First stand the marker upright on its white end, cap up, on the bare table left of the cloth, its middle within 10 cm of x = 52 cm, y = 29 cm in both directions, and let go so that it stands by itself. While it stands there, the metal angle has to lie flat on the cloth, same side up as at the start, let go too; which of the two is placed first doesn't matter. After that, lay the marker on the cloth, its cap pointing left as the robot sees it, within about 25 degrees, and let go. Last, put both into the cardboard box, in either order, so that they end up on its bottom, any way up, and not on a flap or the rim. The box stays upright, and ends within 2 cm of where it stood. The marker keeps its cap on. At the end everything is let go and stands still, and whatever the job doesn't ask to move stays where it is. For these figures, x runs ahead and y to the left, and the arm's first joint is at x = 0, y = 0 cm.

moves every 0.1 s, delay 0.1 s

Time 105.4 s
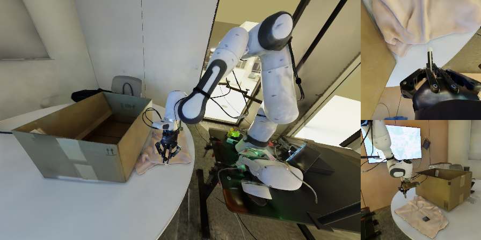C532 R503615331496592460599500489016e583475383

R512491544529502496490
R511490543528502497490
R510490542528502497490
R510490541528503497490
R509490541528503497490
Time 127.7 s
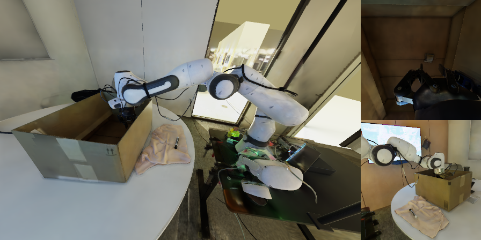C532 R437610385499600500600501496054e555520377

R512428499
R511430500
R511432500
R518435500501501499500
R525437500502501500500
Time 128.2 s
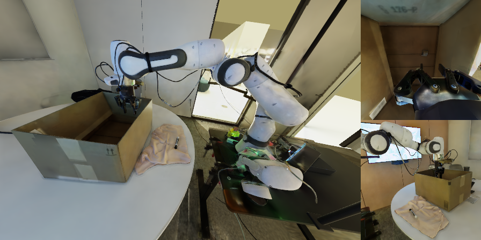C532 R440581385500600500600500497054e560506376

R535453499503501500500
R546469499504501499500
R554482500505501499500
R557493502506502500500
R559500504507502501500
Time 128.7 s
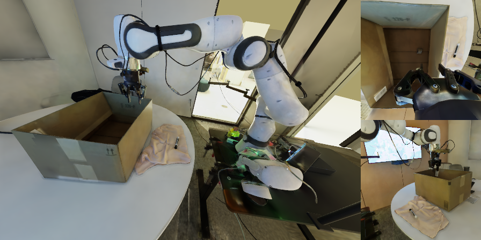C532 R451563383501600501600499498054e570489375

R561503505508503501500
R561506506509503501500
R560508506509503502500
R557510505509503503500
R554516504509503504500
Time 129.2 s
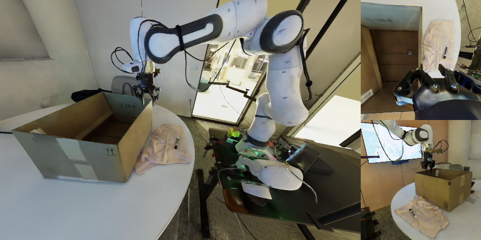C532 R468564382504600505600496498054e583474374

R550521503509503504500
R547524503509503504500
R541530503509503504500
R535533503509503504500
R531536503508503504500
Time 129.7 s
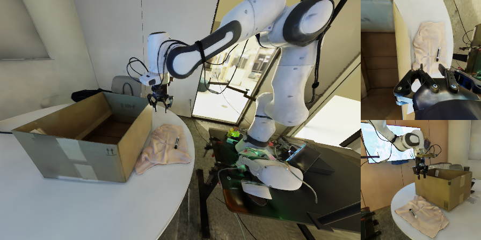C532 R488573381505599514600495496054e596465371

R525538503508503505500
R521540503507503505500
R519540503507503505500
R517540502507503505500
R515541502507503505500
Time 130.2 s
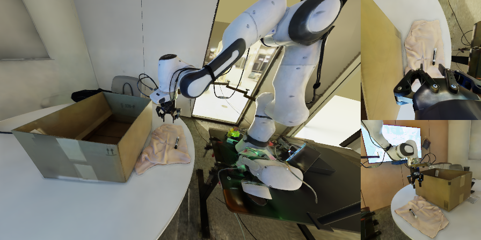C532 R500589381506598521600495494054e598464370

R513543501507503505500
R505532501505503504500
R504533501505503504500
R504535501505502505500
R505537501505502505500
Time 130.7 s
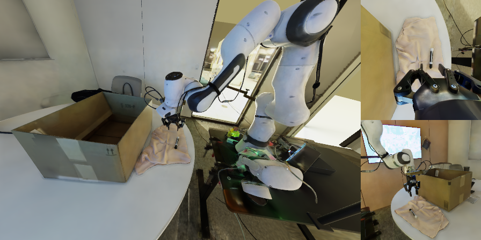C532 R508602380507596526599495491054e596465370

R504532501504502504500
R502529500504502504500
R499524501504502505500
R497522501503501505500
R497520500503501505500
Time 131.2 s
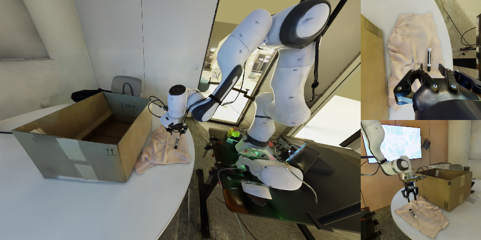C532 R513613380507595531599496489054e591468369

R496518500502501505500
R495515500502501505500
R494513500502501504500
R493512501502501504500
R493512501502500504500
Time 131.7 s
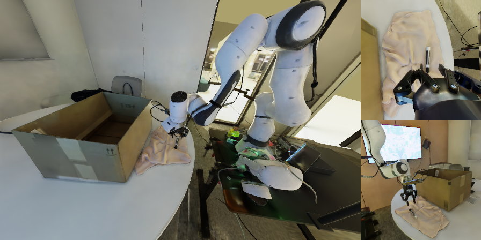C532 R516618380508594532599496488054e589469368

R493512501502500505500
R492510501501500505500
R491507500501500505500
R490505500501500505500
R489503500501500505500
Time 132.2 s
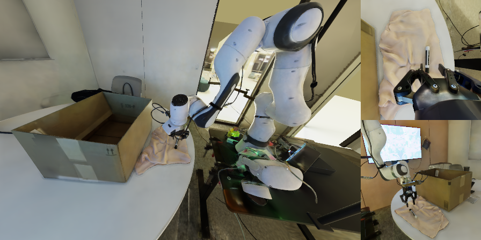C532 R517620380508594533599496488054e587470368

R490503500500501504500
R490503501500501504500
R491503501500500503500
R493503501
R495502500
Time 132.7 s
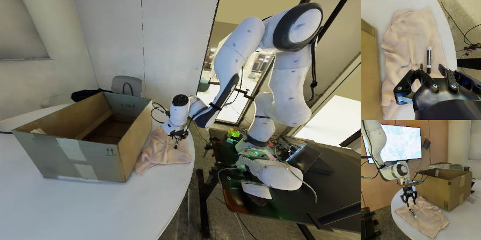C532 R515621380505594533599499488054e587470367

R497501500
R497500500
R497499500
R498499501
hold
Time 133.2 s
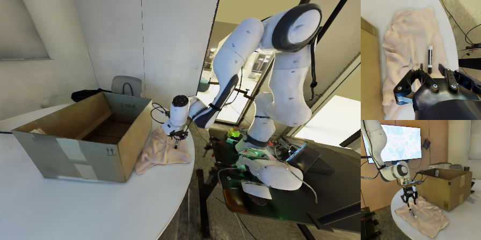C532 R514621380504594533599500488054e586471367

hold
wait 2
R504510506
R506518510
R507520510
R506523509
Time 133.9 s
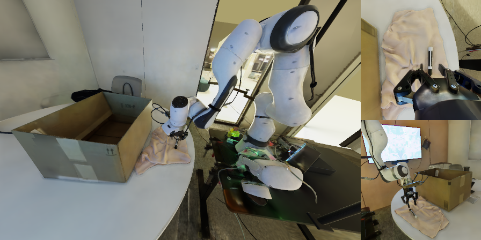C532 R515623382505594534599499488054e585472367

R505521507
R504518505
R503515504
R502512503
R500509502
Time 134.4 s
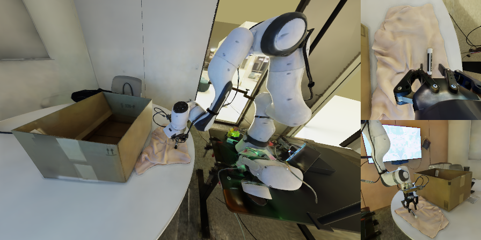C532 R517630385505594534599499488054e581475368

R499508501
R499508500
R498510499
R499508499
R498506498
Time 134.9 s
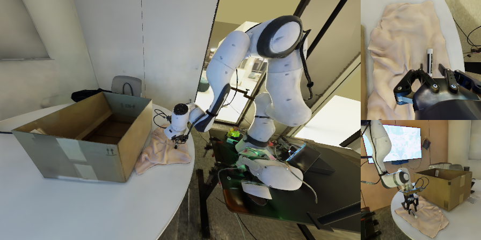C532 R518633386505594534599499488054e579477368

R498503498
R498501498500501502460
R498501498500501502460
R499501498500501502460
R500501499499500501460
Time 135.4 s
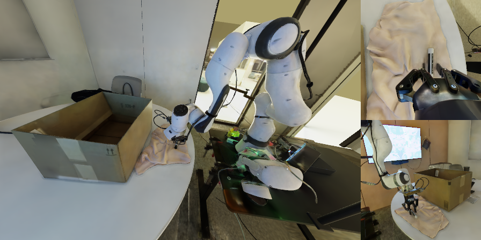C532 R517634385505594534599499488036e578478368

R501501499499500500468
R501500500500500500478
R501500500500500500484
R501500500500500500484
R501500500500500500484
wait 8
R501486500
R501472500
R494451496498499500490
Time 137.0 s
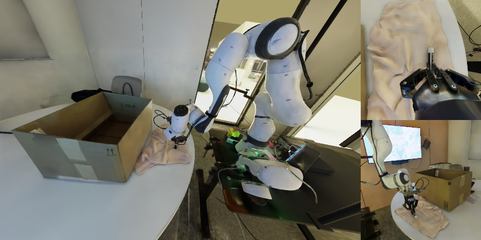C532 R517634385504594534599500488016e579477368

R488432492
R483420487496498498490
R480416483495497498490
R477417481494497498490
R475421481494497498490
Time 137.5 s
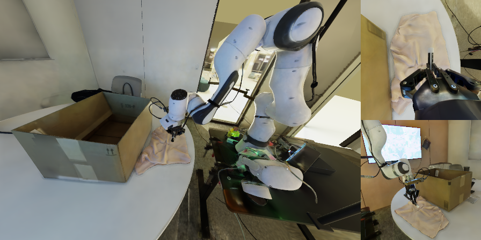C532 R509614382501595531599503489016e590469368

R473424481494496497490
R473427480493496497490
R472428480493496497490
R471428479493496497490
R467431478492496497490
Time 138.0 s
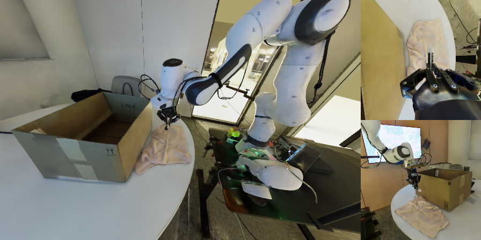C532 R499590376499596526600503491016e599463368

R464433476491496496490
R461446477491496496490
R459459478491496496490
R457471479491496496490
R467486482493497496490
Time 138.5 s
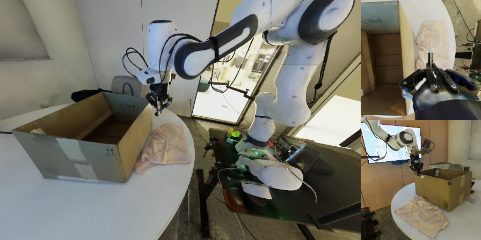C532 R484565370497598520600504493016e599463367

R464493483492497496490
R460496482492497496490
R454495480491497496490
R463495482492497496490
R461497482491497497490
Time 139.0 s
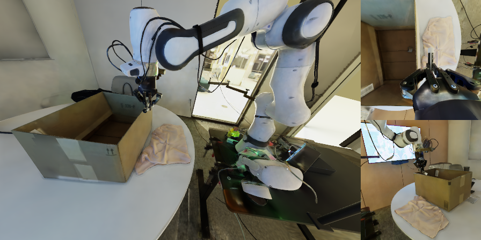C532 R471562367497599516600504494016e590469367

R458499481491497497490
R453498480490497497490
R462499483491497497490
R460504482490497497490
R459509482490497497490
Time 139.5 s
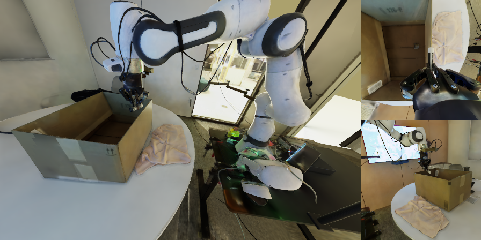C532 R457562364496599511600504494016e578478367

R454511481489497497490
R464509483491497497490
R468519484491497497490
R473529485492497497490
R474536485491497498490
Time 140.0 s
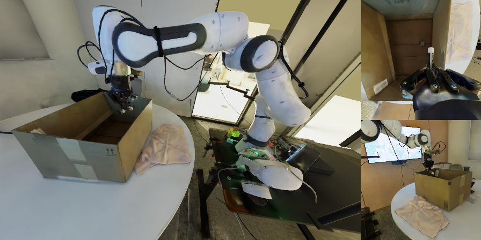C532 R445567361497600507600504493016e567492367

R481528486492496498490
R488531487493496498490
R492533488493496498490
R494538488494497498490
R495529488494497499490
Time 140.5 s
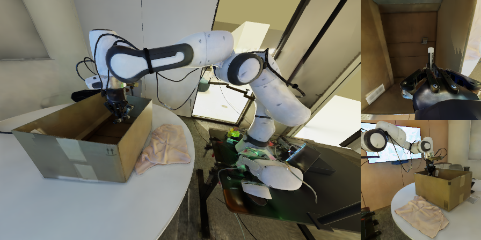C532 R440580360499600505600502493016e560504366

R495532489494497500490
R495535489494497500490
R496541490494497500490
R498533491494497499490
R499536491495497499490
